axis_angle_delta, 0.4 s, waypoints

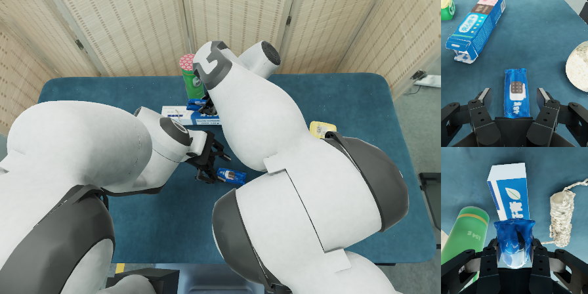R 613 86 106, 4 57 -82, -100 8 0, 35. L 398 5 70, -13 -68 -72, -98 19 0, 62. Camera 147 -17 856, 38 4 -92, 6 -100 -2

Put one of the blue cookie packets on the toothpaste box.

right position: 0.1 -0.1 -1.2; rotation: -0.46 -0.25 -0.85 0.1; gripper: 3.5
left position: -0.2 -0.1 -1.6; rotation: 0.12 0.02 0.99 0.5; gripper: 6.2
